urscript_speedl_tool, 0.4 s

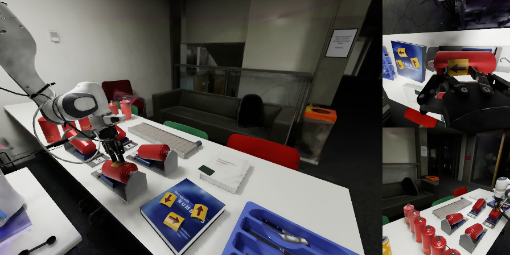R -312 436 582, 25 95 -17, -78 30 54, 61. Camera 570, 1 41 91, 100 -2 0

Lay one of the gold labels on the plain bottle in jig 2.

speedl(in_tool([0.000, 0.001, -0.009, 0.00, -0.01, -0.01]), a=5)
rq_move(20)
